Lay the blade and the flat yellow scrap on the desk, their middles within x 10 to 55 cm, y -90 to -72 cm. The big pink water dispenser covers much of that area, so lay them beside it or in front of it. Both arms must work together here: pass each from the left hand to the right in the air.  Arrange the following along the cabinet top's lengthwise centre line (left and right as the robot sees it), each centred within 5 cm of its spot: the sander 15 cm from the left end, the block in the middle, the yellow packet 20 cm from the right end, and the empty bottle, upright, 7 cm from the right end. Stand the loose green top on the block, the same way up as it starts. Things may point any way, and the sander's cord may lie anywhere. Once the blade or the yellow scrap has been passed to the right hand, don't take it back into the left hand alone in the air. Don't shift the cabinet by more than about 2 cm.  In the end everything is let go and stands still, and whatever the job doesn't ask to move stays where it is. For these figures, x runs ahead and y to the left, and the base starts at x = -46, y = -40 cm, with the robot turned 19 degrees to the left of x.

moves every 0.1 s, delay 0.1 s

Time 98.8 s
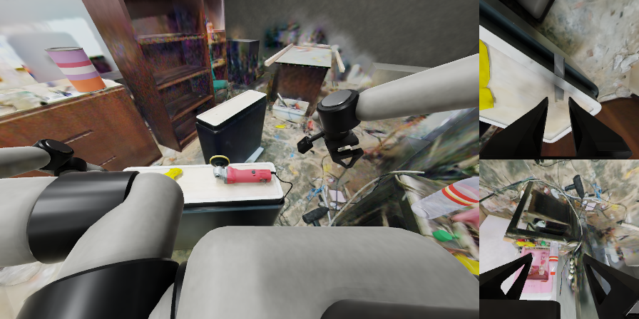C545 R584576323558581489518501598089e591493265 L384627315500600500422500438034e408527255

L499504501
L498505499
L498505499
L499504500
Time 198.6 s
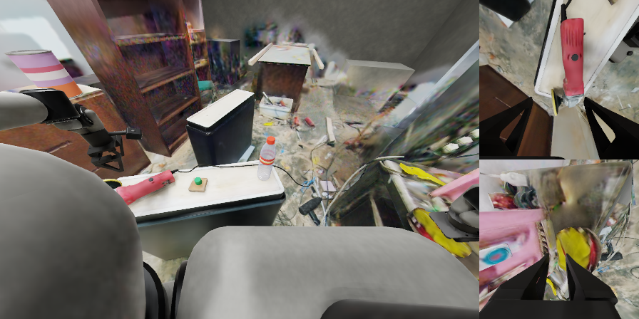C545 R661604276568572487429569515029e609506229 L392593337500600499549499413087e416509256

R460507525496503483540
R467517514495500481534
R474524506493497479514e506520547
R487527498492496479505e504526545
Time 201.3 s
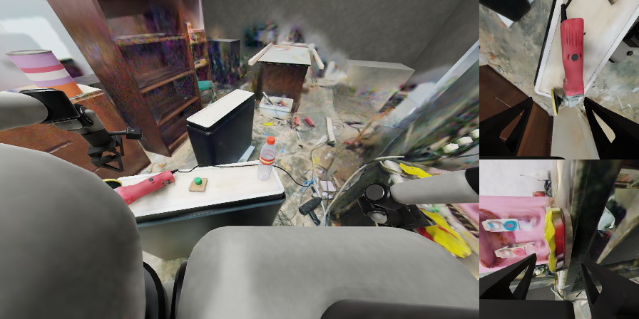C545 R652617288596520480481598505074e608520270 L392593337500600499549499413087e416509256

R510503497e507505493
R508503495499500500460
R507503495498499500460
R505502498499499501460
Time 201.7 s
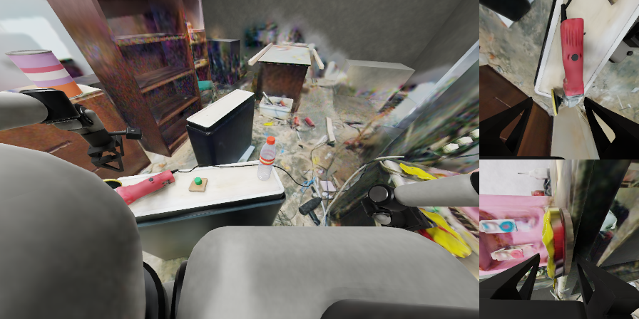C545 R655618287596520480481598505051e610521268 L392593337500600499549499413087e416509256

R502501499499499501475
R501501499499500501486
R501501499499500501486
R501501499499499501486
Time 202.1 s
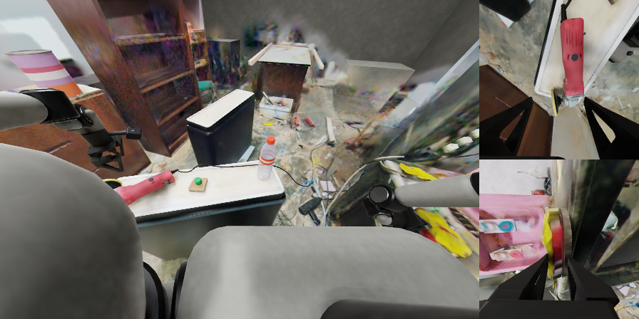C545 R656618287596519480481598504030e610522268 L392593337500600499549499413087e416509256

R500499499
R500498499
R500496499
R499496499e504498492
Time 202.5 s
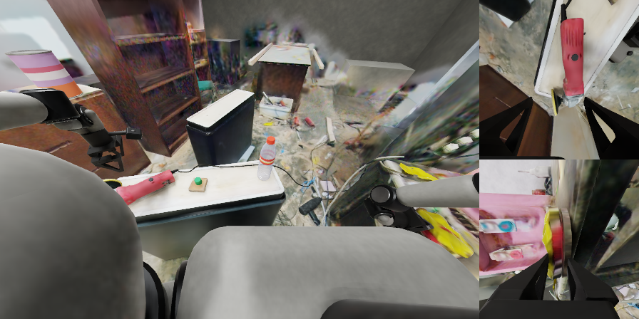C545 R656618287596520480481598503029e610521268 L392593337500600499549499413087e416509256

R499497500e503499494
hold
hold
hold
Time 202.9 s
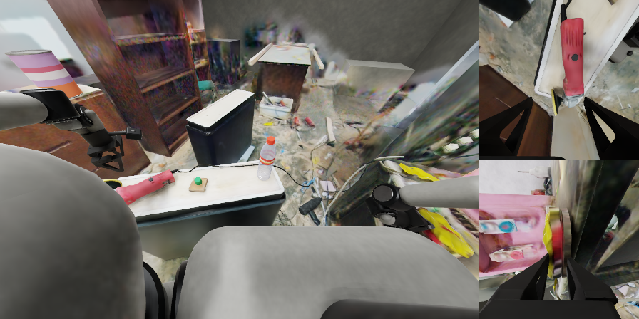C545 R656617287596521480480598504029e611521266 L392593337500600499549499413087e416509256

hold
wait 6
R496488502
R492477504500499501490
R483471511501497504490
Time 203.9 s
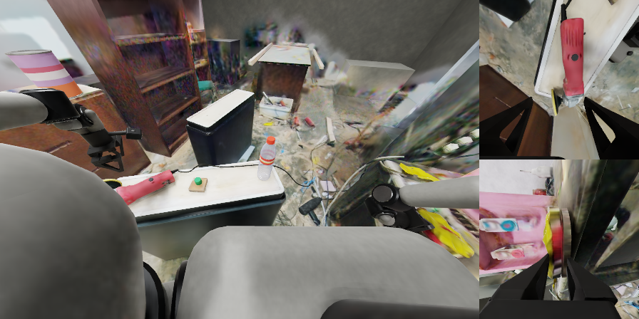C545 R655615287596521482479598501028e611519265 L392593337500600499549499413087e416509256

R479472515501495506490
R466477520500491511490
R459480524500489514490
R450483529500486518490
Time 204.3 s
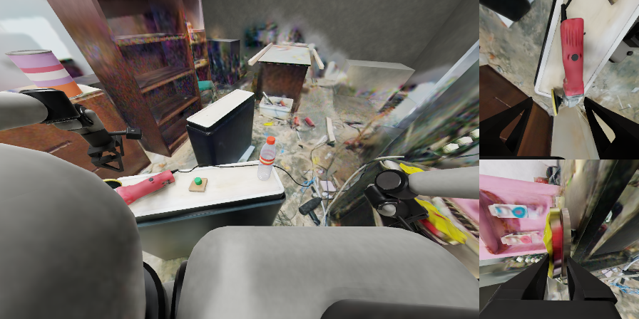C545 R644606294595530493469595497028e610512259 L392593337500600499549499413087e416509256

R446485532500485519490
R444483536500484520490
R443484536499484520490
R442485532499483519490
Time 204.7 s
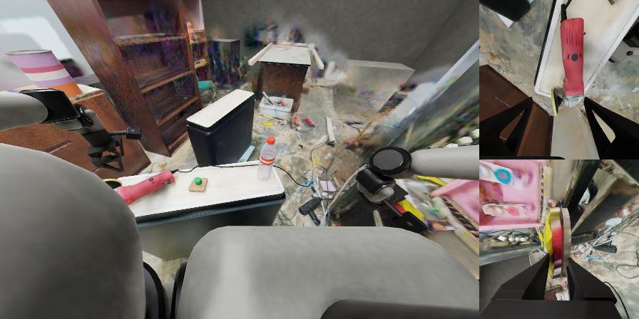C545 R623601306583554511447584485027e608506255 L392593337500600499549499413087e416509256

R441487529499482518490
R441489522498480514490
R442490517499478510490
R438495506498476507490
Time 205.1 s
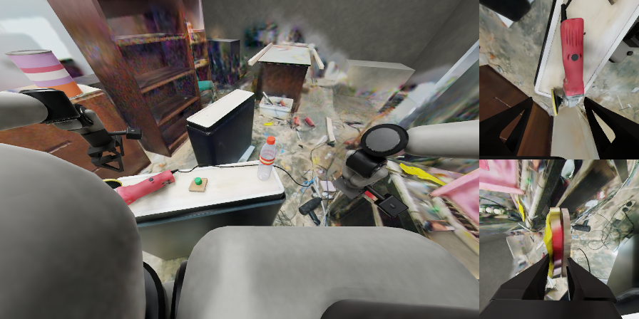C545 R600597315564572529437570467027e606502255 L392593337500600499549499413087e416509256

R439497501498475505490
R438499497498474503490
R438499495499474502490
R437500493499473502490
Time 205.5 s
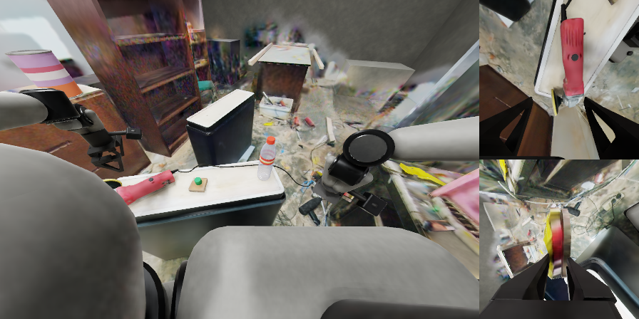C545 R576597315546576546449565444027e604502260 L392593337500600499549499413087e416509256

R438500492498473502490
R438501492498474502490
R437502492498473502490
R438503493499475502490e469496536
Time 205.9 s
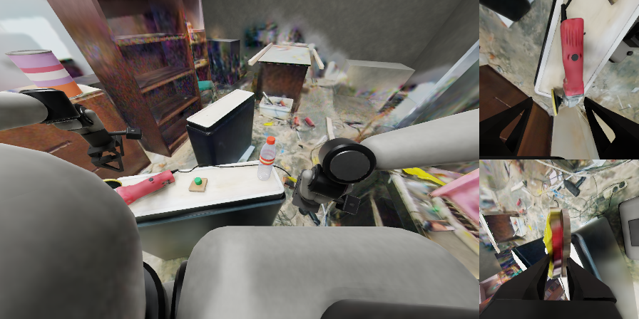C545 R551597313525577559471564428027e598502271 L392593337500600499549499413087e416509256

R439504495500477501490e463495536
R441504502504479501490
R444505508506482501490
R446507512509485501490
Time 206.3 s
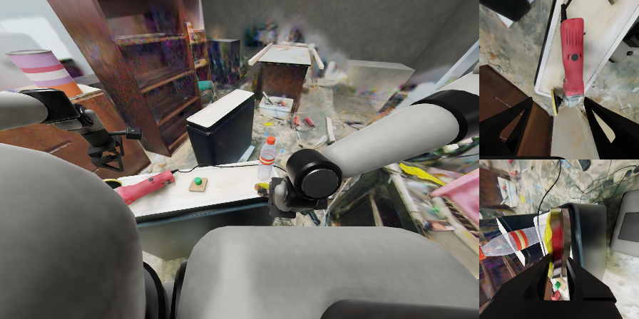C545 R529599311505576564495565424027e585503286 L392593337500600499549499413087e416509256

R446509513509486501490
R453511515510489502490
R458511518511491502490e460512519
R469513523511493502490e467513515
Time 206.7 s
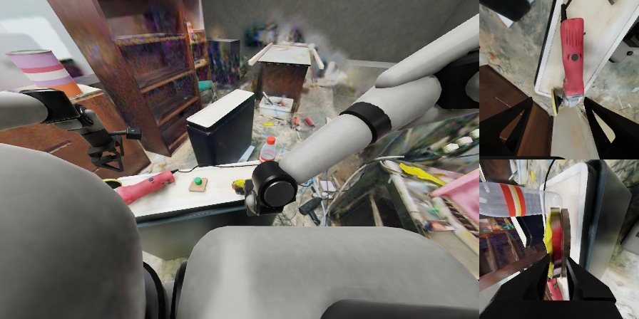C545 R510603317492566574507575434027e570508298 L392593337500600499549499413087e416509256

R476515526511495502490
R486517530512498503490
R490518532512500503490
R494518528510500503490
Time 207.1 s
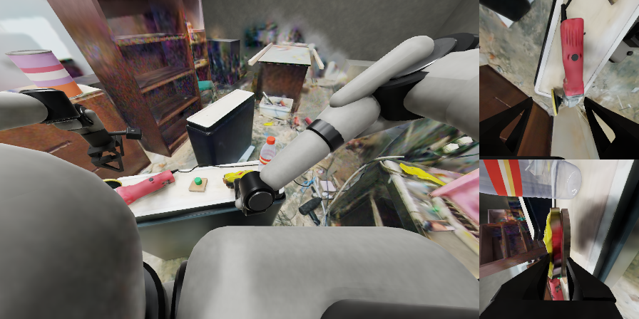C545 R503609329486553584509585448027e560515303 L392593337500600499549499413087e416509256

R493517524509500503490
R495516516506500502490
R496514511504500502490
R497512506
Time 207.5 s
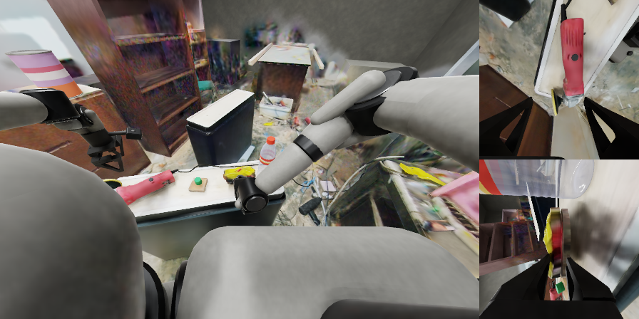C545 R502616337485543589508590458026e557523306 L392593337500600499549499413087e416509256

R498513503
R497507501
R498503501
R498502500
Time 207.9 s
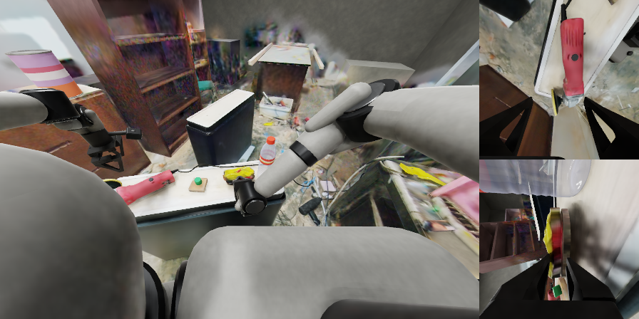C545 R502619338485540590508592461026e556527306 L392593337500600499549499413087e416509256

R498502500
R499502500
R499502500
R499502500
R499502500
hold
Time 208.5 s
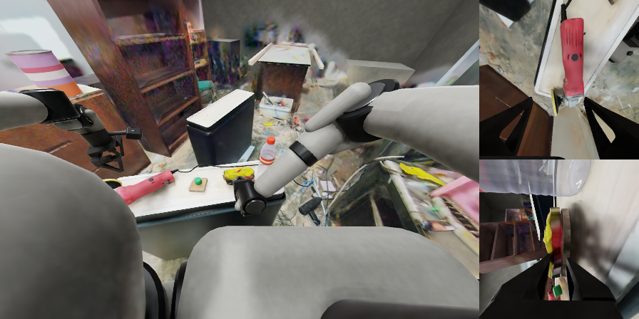C545 R501619339485540590507592461026e556527306 L392593337500600499549499413087e416509256

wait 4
R499503500499501500529
R499504500499501500529
R500504500499501500521
R500503501500501500505
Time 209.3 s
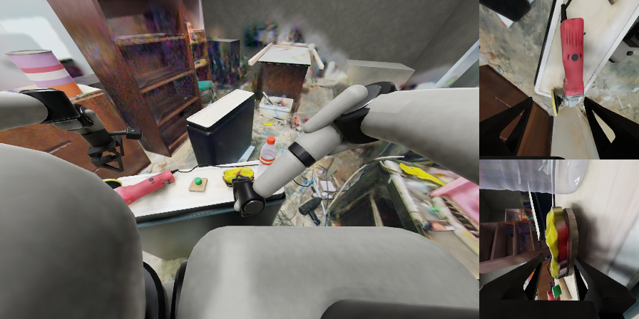C545 R501620339485540590507592460051e556528307 L392593337500600499549499413087e416509256

R500503501
R500503500e505507501
R502501494e507507501
R503499489
